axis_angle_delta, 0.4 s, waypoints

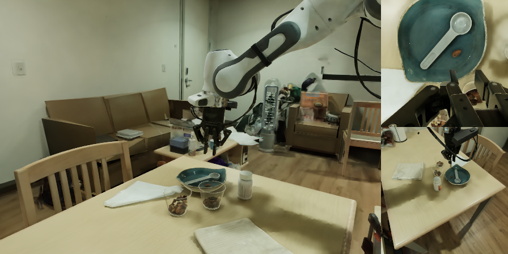R 649 -30 154, 8 -4 -100, -98 -21 -7, 28. Camera 216 754 459, 54 -81 -24, -83 -56 2

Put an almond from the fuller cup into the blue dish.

position: 0.1 0.0 -0.2; gripper: 2.8
